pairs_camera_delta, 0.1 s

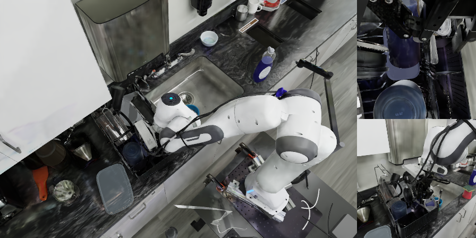R -102 125 1207, -22 58 79, 50 76 -42, 37. Camera 1354, 0 -46 -89

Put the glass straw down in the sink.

position x=-13 y=+9 z=+17 rotation rx=+0.9 ry=+0.2 rz=+1.1 grip=-37
